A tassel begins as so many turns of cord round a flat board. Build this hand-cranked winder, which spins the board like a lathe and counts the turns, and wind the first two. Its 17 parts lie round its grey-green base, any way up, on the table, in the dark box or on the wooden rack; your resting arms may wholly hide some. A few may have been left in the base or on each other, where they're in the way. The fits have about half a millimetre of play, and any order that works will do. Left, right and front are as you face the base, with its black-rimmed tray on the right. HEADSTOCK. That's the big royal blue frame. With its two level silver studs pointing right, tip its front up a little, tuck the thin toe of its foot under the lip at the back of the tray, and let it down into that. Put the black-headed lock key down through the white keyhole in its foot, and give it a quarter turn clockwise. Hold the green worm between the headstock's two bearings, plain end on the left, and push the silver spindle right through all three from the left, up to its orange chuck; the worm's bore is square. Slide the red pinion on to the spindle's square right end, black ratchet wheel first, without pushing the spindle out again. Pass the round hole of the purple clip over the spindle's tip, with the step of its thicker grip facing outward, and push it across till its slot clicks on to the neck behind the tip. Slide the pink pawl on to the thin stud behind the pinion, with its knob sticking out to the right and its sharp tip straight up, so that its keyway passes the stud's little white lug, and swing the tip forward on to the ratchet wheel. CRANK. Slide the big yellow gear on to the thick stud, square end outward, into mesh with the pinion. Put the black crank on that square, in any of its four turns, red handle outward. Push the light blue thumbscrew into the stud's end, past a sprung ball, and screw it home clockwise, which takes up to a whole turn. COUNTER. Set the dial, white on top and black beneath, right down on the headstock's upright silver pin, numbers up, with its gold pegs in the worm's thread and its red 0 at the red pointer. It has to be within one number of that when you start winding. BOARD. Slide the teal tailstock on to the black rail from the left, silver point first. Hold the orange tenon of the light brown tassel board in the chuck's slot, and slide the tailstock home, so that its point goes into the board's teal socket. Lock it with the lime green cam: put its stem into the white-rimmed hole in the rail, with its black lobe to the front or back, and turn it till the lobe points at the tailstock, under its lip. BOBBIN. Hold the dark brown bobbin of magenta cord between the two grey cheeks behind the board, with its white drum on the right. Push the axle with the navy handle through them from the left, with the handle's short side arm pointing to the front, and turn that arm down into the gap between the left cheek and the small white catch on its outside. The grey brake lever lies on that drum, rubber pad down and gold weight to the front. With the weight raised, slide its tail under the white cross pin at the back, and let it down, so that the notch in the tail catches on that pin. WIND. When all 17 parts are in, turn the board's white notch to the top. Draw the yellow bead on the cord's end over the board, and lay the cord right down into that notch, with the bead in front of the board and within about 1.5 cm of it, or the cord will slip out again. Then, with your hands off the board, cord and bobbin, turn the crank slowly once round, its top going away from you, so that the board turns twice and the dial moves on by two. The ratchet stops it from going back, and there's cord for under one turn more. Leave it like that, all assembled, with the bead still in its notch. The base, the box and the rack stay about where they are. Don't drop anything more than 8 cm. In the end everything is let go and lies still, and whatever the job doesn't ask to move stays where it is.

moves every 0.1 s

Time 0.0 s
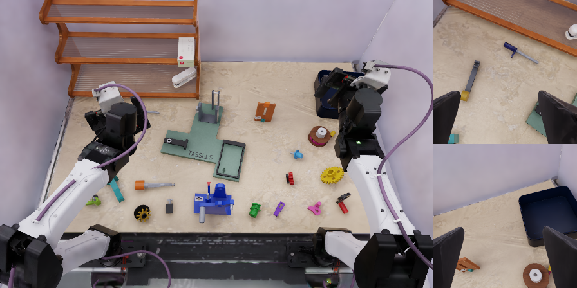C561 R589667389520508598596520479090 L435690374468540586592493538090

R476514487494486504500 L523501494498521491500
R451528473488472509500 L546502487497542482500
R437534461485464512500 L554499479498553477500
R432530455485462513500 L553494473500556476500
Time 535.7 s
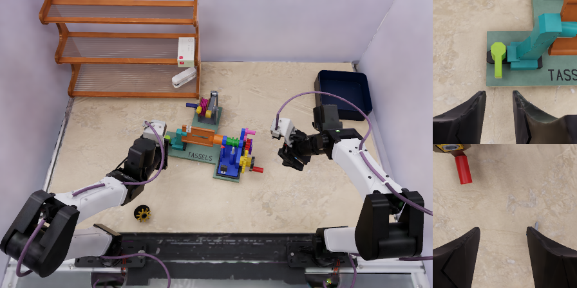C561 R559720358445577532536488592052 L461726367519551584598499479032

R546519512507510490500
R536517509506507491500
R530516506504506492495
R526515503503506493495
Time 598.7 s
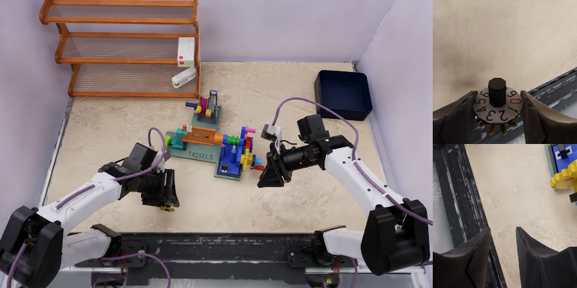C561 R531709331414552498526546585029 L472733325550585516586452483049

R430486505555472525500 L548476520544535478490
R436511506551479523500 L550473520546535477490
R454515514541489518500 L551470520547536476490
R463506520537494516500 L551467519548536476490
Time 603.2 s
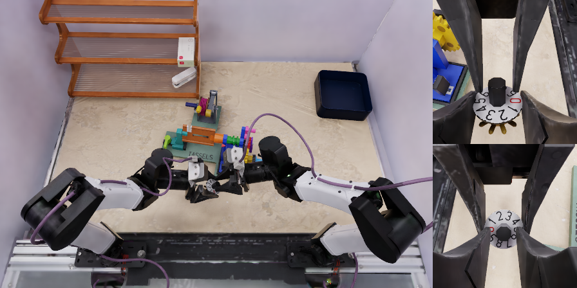C561 R503715331405530496496500600029 L506720331597525503503500400049

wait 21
R499501500
R499503500
R499503500
R500504500
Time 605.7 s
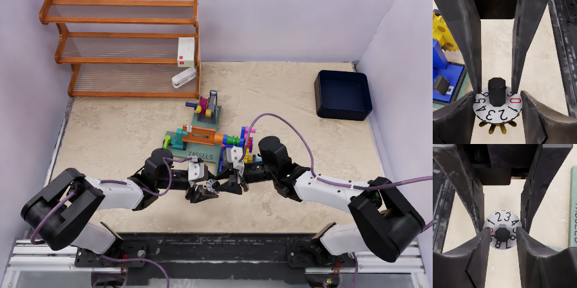C561 R502715331405530496496499600029 L506720331597525503503500400049

R500504500
R500505499
R501505499
R501505499
R501505499
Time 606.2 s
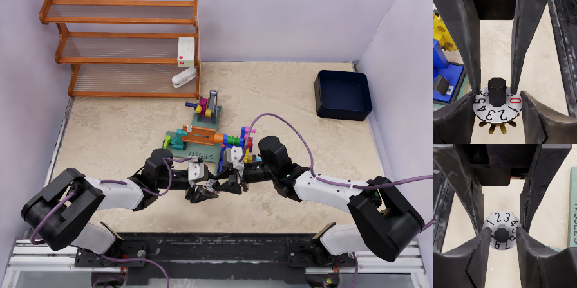C561 R502715332405529496496499600029 L506720331597525503503500400049

R501504499
R501503499
R501502499
R501502499
R501502499
R501502499
R501502499
R501502499
R501502499
R501502499
R501502499
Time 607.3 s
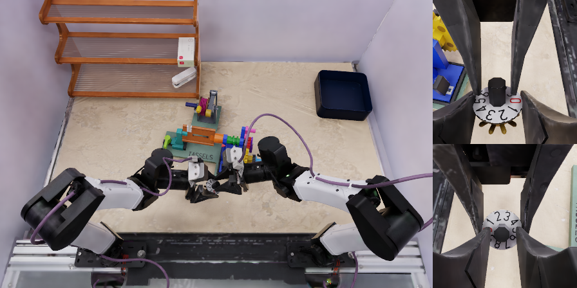C561 R502716331405530496496499600029 L506720331597525503503500400049

hold
hold
hold
hold
R500500500500500500471
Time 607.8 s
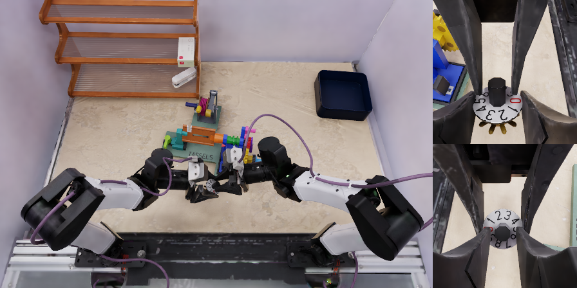C561 R502716331405530496496500600024 L506720331597525503503500400049

R500500500500500500471
R500500500500500500481
R500500500500500500485
R500500500500500500485
R500500500500500500485
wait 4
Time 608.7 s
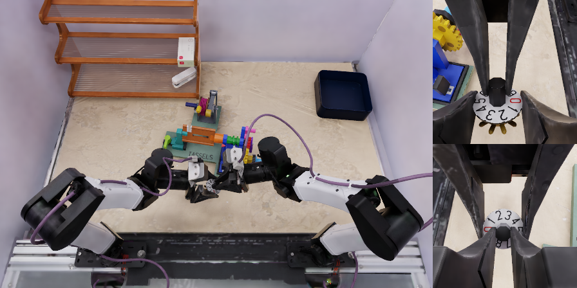C561 R502716331405530496496500600016 L506720332597525503504500400049

L500500499500501500522
L500501499500501500522
L500501499500501500521
hold
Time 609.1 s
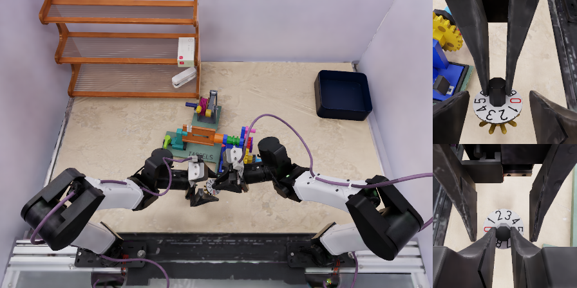C561 R502716331405530496496500600016 L506720331597525503504500400070

hold
hold
hold
L491501496499502501500
